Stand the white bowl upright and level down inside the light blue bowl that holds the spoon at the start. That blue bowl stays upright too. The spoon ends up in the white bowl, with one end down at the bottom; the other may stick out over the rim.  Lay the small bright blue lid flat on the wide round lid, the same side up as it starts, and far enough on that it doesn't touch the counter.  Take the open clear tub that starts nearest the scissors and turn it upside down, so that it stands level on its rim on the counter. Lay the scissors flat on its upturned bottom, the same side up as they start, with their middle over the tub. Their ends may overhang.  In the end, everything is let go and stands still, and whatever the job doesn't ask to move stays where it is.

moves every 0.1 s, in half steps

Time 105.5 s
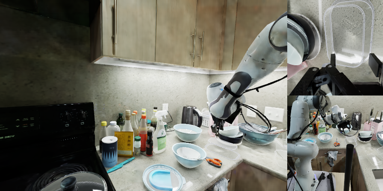C505 R630582451532591527425541448060e614466331

R433546398464512539500
R447550418473508528500
R452550421474510527500
R454544425474510527500
R454540425474510527500
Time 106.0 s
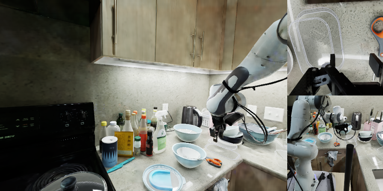C505 R623589440517598513416521451061e617464330

R464526440480506521500
R466522444482504517500
R467520447483504516500
R467520447483504516500
R468518450483502516500
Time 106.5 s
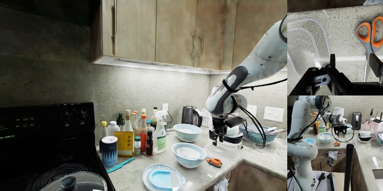C505 R620593435509599507412511454061e619464330

R471516452484502514500
R473514455484502514500
R473514455486502515500
R473514455486502515500
R474512458487500513500
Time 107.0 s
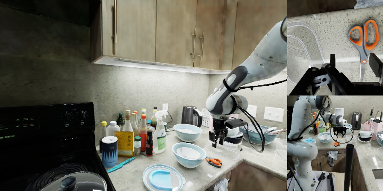C505 R618595432504600504410506456061e619464330

R476508462488498509500
R478506468489498507500
R478504470489498507500
R480504471490498508500
R480504471490498508500
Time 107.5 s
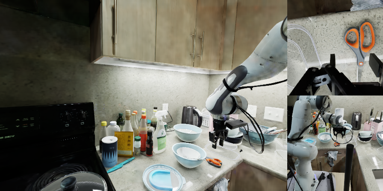C505 R616596430502600501410503456061e620464330

R486502477492498505500
R492502483
R496500491
hold
hold
